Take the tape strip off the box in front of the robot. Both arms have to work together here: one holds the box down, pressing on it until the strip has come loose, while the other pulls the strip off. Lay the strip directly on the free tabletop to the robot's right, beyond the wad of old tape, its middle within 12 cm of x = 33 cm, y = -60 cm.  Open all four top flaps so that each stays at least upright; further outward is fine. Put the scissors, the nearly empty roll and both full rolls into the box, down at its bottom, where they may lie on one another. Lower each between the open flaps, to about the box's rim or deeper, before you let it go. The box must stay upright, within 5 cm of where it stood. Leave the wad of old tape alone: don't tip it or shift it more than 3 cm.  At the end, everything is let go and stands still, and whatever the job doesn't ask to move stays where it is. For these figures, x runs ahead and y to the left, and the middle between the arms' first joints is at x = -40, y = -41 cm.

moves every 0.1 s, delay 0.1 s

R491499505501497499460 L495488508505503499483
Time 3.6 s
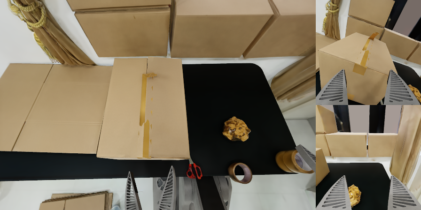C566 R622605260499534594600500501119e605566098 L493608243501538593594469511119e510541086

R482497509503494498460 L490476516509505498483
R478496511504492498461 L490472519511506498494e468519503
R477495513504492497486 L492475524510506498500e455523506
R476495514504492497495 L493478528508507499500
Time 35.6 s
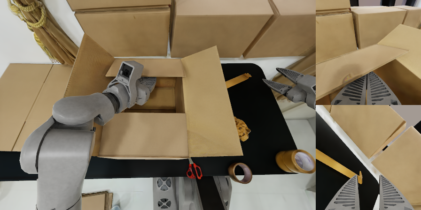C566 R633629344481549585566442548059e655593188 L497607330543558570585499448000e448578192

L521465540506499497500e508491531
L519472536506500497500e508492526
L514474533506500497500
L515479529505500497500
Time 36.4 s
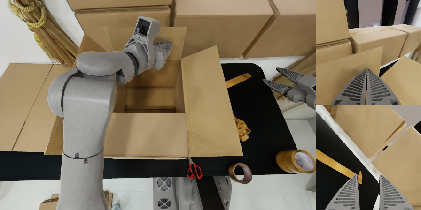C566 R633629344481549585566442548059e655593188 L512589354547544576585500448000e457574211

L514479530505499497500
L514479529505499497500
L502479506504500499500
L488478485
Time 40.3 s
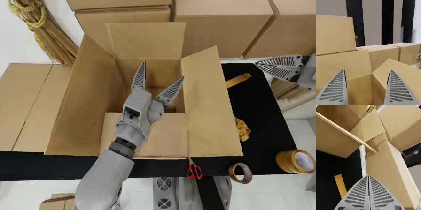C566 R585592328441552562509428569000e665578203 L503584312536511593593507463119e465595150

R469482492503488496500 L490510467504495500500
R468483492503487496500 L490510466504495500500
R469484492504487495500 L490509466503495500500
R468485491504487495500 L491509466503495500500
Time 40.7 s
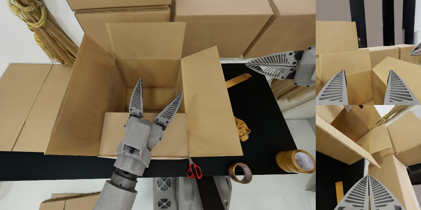C566 R573587324434555552492426567000e662575210 L501587298531506595595509469119e472592131

R467488490503487496500 L490508467503494500500
R467489491503486496500 L491509467502494499500
R467491490503486495500 L492509466502495499500
R467491490504486495500 L491509466502495500500
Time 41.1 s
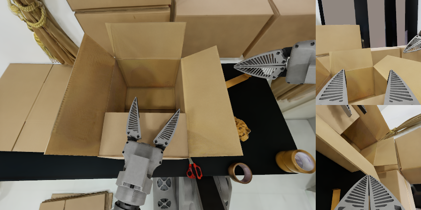C566 R560585319429558540474426562000e657573218 L498589285524501597597509475119e479585116

R467494489504486495500 L491510466501495500500
R467496489503486495500e489484521 L491510466500494500500
R467498489503486495500e490482521 L491511466500494500500
R469495491504486496500 L491510466500495499500
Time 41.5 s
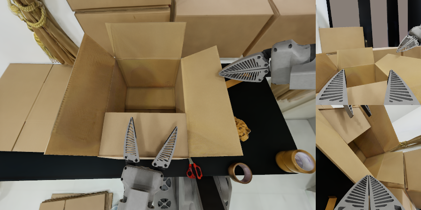C566 R547586314427562528457427553000e650569226 L496592271518500598598509482119e486576104

R467499488503486496500 L491511466499495499500
R467503487503486496500 L491512467499495500500
R468505488503486496500e484483519 L491513467499494500500
R469508487503486495500e484481519 L491514467498494499500
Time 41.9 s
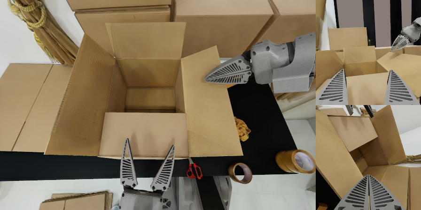C566 R535590308427567514443429541000e642565234 L493596258511500599599508489119e492565096

R471503491504487496500 L491517468498495499500
R469506488503487496500 L491519469498495499500e502478490
R471513487503487495500 L492523474496495499500e498483493
R471514487503487496500e475483515 L493526477495496498500
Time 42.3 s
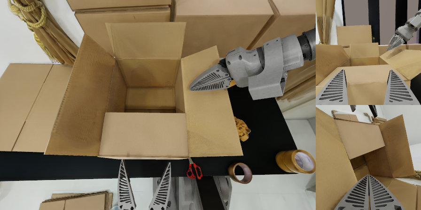C566 R524593303429570504433431528000e633559240 L490604246504504600600505495119e496558091

R471515487503487496500e474481514 L494530485495496498500
R473509490503488496500 L494533492495496498500
R474511489503488496500 L496531500495498498500e492508504
R478514490502490497500 L498527505495499499500e488510506
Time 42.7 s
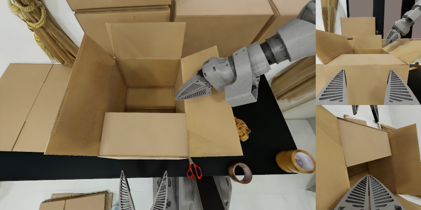C566 R513601298434575494425435514000e622555244 L488616242501511599600502499119e496557091

R482511491502492498500 L499521507496499499500
R490506495501496498500e490489504 L499513509
R496501498e501489504 L500507511
R499494503 L500503509
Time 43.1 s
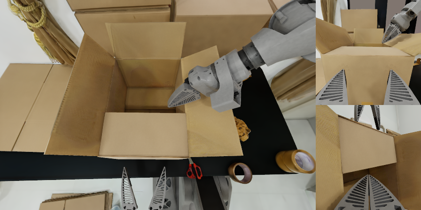C566 R509604295436576490423437508000e615552245 L487622245500515599600500500119e494561093

R500497502 L500503508
L500503508
L500503507
L500503506
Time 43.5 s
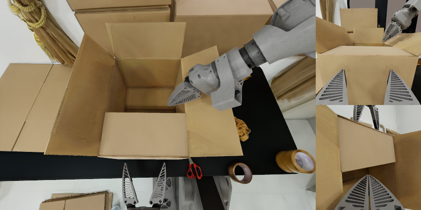C566 R509604296436576490423437508000e616551246 L488623248500515599600500500119e493563094

Re504493502 L500502506
Re504493502 L500501506
R500496503 L500500507
L500499506
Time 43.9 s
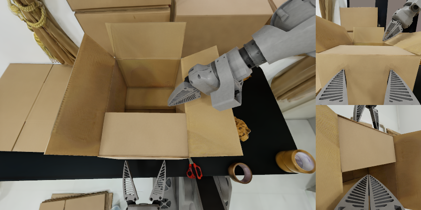C566 R509603296436576491423437508000e616550246 L487624250500515599600500500119e493565095

L500499504
L500499502
hold
hold
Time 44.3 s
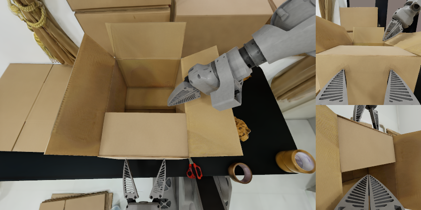C566 R509603296436576490423437508000e616549246 L487624250500515599600500500119e493566095

hold
hold
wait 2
R492511498
R484522496
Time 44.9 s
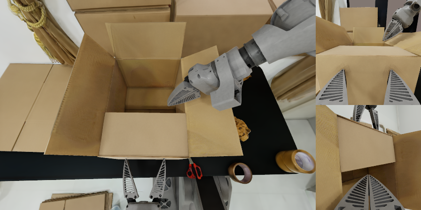C566 R508604296436576491423436508000e615550246 L487624251500515599600500500119e493566096

R481530493500501500500
R480530492
R480529491
R479528492
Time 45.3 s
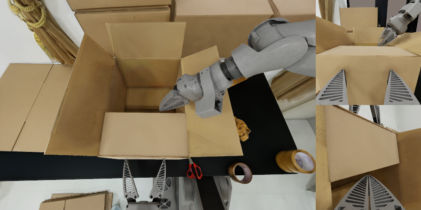C566 R500615294435576492424436509000e610554244 L487624251500515599600500500119e493566096

R480526492
R481525491
R489515489
R497507486
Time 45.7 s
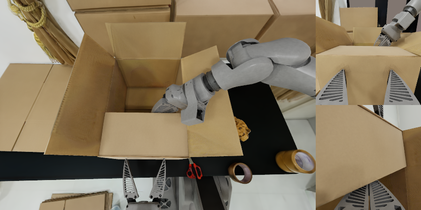C566 R493623291435576491424436509000e606557242 L487624251500515599600500500119e493566096

R501504491
R500503491
R498497491
R498492491498499500500
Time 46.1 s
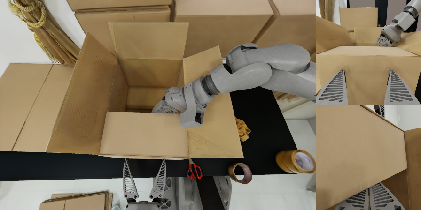C566 R494623291436576493423437510000e608558242 L487624251500515599600501500120e493566096

R497482489497499501500
R495474488496498502500
R495471487496498502500e500497501
R495471486497498502500
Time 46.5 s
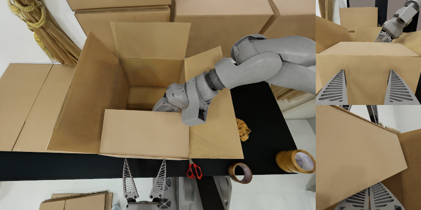C566 R494614289435575490424436513000e609556243 L487624251500515599600501500120e493566096

R496475486
R498476486499499502500
R498475484
R499477483500500502500
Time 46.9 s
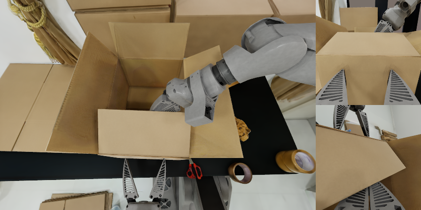C566 R492604284433573488426435514000e613555244 L487624251500515599600501500120e493566096

R499476480501501502500
R500474477502502503500
R500478478502502503500
R500481476502504503500e527499497
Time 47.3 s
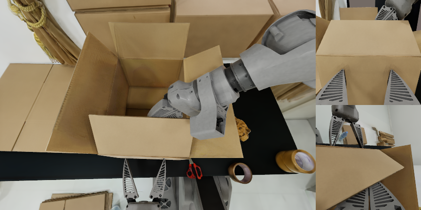C566 R492594276430571491428432514000e621555244 L487624251500515599600501500120e493566096

R499480473503506503500e528500496
R500485477503505502500
R500487480504507503500
R499488477505509503500
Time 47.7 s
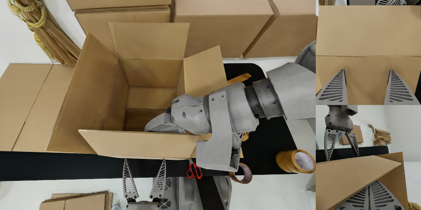C566 R491588267428569499432429516000e629555243 L487624251500515599600501500120e493566096

R499489473505510504500
R498490472504510504500
R498496469503508504500 L500500494
R498499468503507504500 L500500488
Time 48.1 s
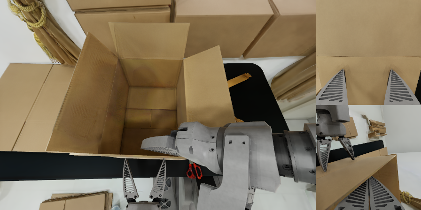C566 R491584257425565514438424521000e633559240 L487623251500514599600501500120e493565095

R498504468501505504500 L499501484
R497505468500503504500 L499502482
R508493482500501503500 L499502483
R519479496499500503500 L498502484
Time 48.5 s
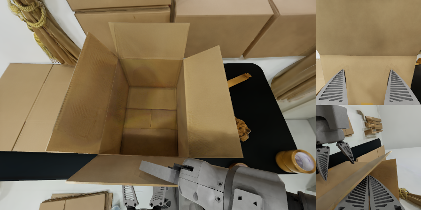C566 R491584244423560520444420523000e634563238 L488623245500514599600501500120e494562093

R518483504 L498501488
R518486502 L498501488
R519483501499498501500 L498501488e495492497
R518484502 L498502488e495493498
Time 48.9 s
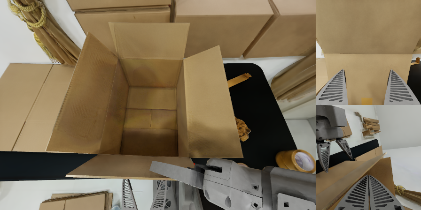C566 R499576246421559519446419524000e640561237 L488623240500514599600501500120e494559092

R511493501 L499501493
R508493500 L499501496
R509491499500499501500 L498500498
R509492500 L498500499
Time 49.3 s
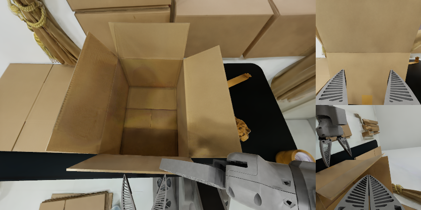C566 R503572247421558518446419524000e645560235 L488623239500514599600501500120e493558092

R508494500 L498501499
R506494499 L498501499
R505496499 L498500499
R504497498
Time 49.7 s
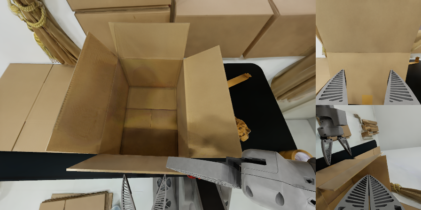C566 R506570248420558518447419524000e648559234 L488624239500515599600500500120e493558091

R504496498
R504496499500499501500
R504496499
R502499499
